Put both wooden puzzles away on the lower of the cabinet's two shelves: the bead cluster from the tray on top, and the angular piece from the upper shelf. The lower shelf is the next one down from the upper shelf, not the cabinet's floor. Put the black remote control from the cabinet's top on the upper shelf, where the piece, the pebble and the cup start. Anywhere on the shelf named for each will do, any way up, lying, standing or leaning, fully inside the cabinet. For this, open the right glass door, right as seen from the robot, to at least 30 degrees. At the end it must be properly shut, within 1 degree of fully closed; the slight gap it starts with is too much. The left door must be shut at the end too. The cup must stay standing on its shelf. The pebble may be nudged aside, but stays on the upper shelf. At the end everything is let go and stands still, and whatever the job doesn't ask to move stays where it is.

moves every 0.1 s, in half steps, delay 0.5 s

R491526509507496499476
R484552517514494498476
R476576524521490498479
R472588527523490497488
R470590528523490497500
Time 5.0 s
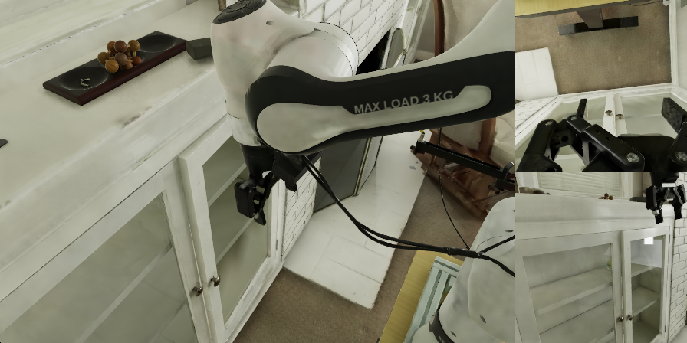C542 R509625365517599500437511423083e609542322

R471588531525490498500
R470586532525492498500
R470584532525492498500
R470584532522492499500
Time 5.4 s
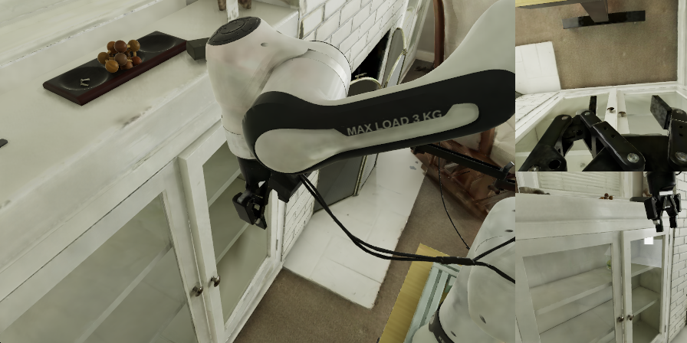C542 R507632367517598506440515421061e606542323

R468586532522490499500
R468586532522490501500
R466588531522490501500
R467588529521492503500
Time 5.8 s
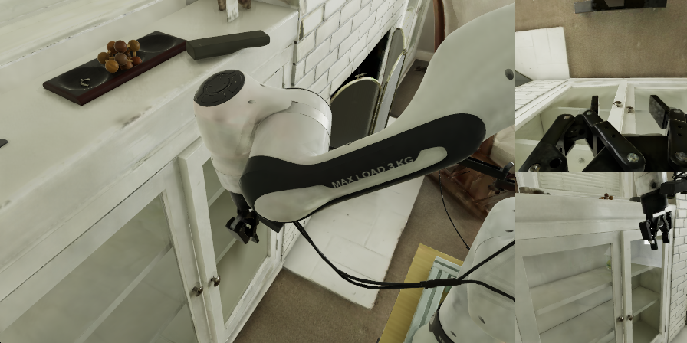C542 R503645370518597518445525420059e600541326

R465588528519492502500
R466588526518492504500
R464588525518492504500
R462590525516492503500
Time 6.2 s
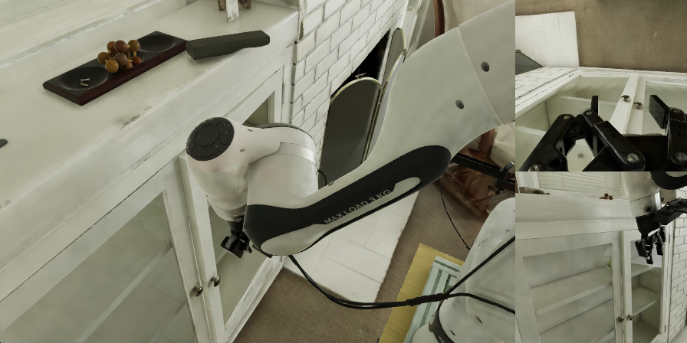C542 R499658374517594530450535421059e591541330

R461590524515490505500
R456590524515490507500
R453590525515492507500
R453590527513492506500
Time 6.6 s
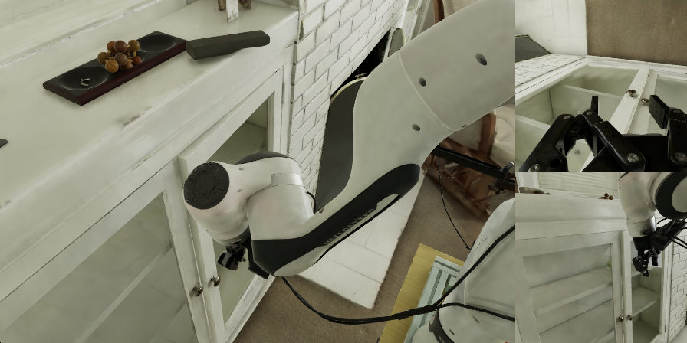C542 R495671378515590541454543422059e581543336

R452592529512492508500
R451592526512492508500
R452594524512492508500
R450594523511490509500
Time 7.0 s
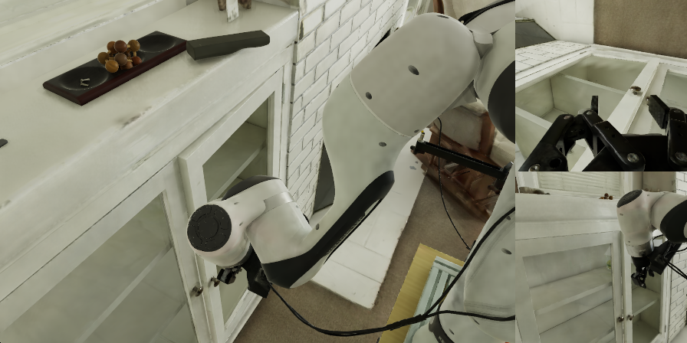C542 R492684381511586550458549424059e571546344

R450594523511490509500
R452594524510490511500
R452594524508490510500
R452594524508490512500
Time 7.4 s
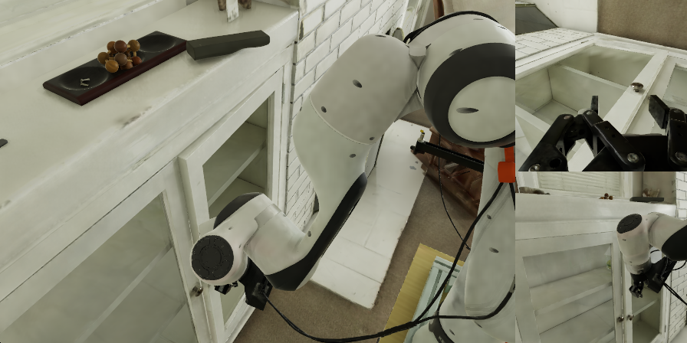C542 R488697385507583556461554425059e560553352

R452594524508490512500
R453594527508490512500
R454594528506490511500
R455592532506490511500
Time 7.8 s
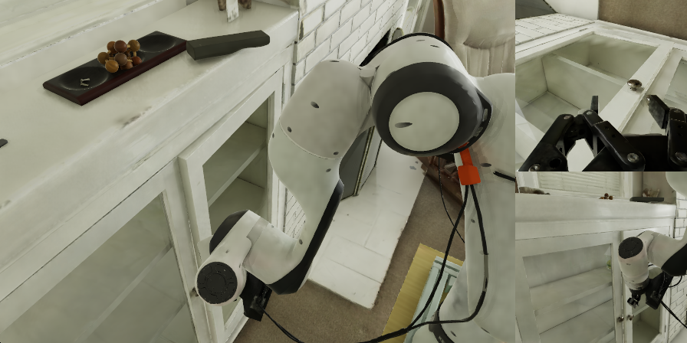C542 R484710388501580560463556426059e550561358

R454592534506492511500
R456590539504492511500
R457590542502494510500
R460584545503494508500
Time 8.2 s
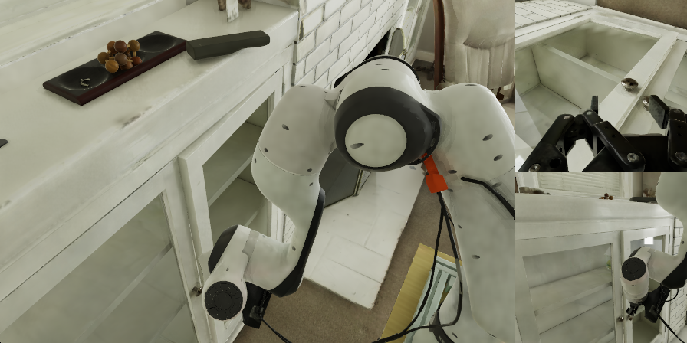C542 R480723392494577563464558427059e541571362

R462574544502496505500
R467562540500496504500
R471542526
R474532523
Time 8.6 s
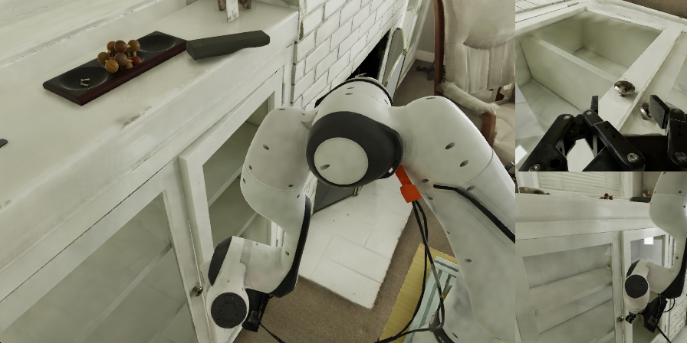C542 R476736396489575565465558427059e535582365

R477526522
R478522523
R481522522
R485522519
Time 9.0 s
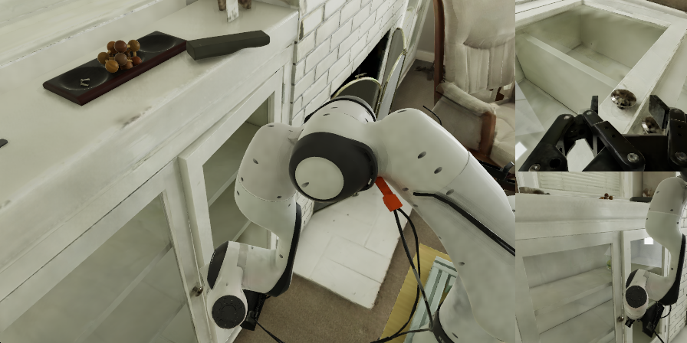C542 R474746402487574566465559427059e531592368

R485522519
R485520518
R485520518
R486514516
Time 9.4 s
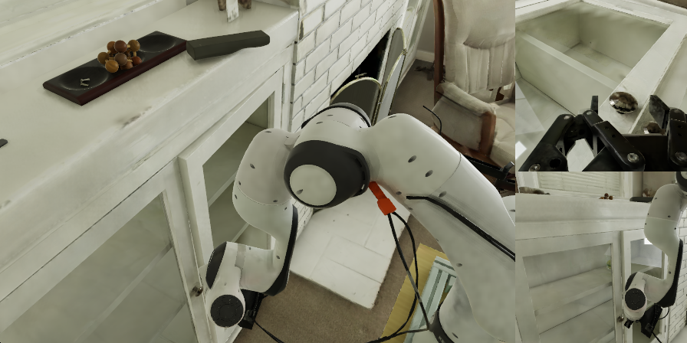C542 R472749405486574566465559427059e530596369

R488510512
R488506508
R489504506
R489502506
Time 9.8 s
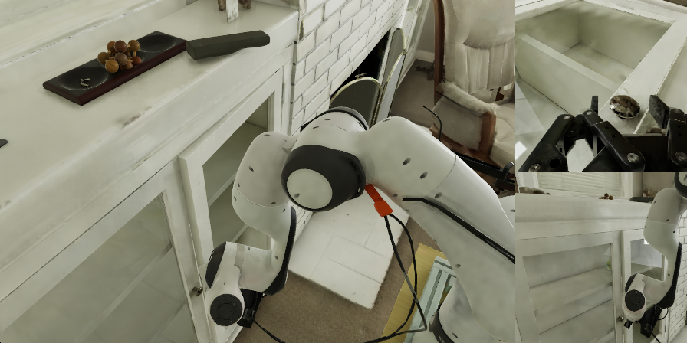C542 R472752407486574566465559427059e529598370

R492502507
R496502505
hold
hold
